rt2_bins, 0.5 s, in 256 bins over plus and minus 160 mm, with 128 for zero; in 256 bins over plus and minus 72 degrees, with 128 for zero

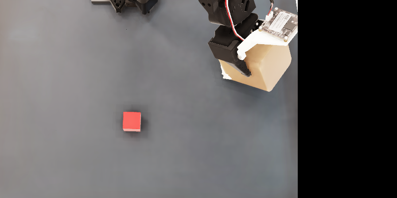R 162 197 89, 43 48 -76, 76 -66 1, 78. Camera 334 28 551, -24 1 -97, 0 100 1

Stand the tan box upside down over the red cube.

0 125 125 140 145 115 126 144
